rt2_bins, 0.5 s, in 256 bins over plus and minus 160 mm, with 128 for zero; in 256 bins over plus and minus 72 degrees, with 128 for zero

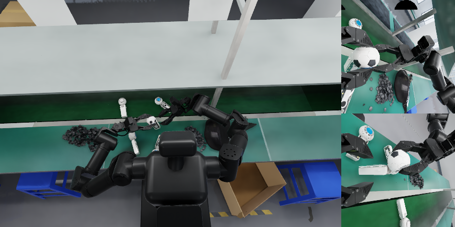R 395 88 140, -28 78 -56, 96 20 -19, 62. L 368 147 196, 42 -82 -39, -90 -33 -28, 52. Camera -144 21 1290, 46 -1 -89, -2 -100 -1

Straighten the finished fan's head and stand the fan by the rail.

0 116 157 107 128 127 129 205 128 128 128 128 128 128 229
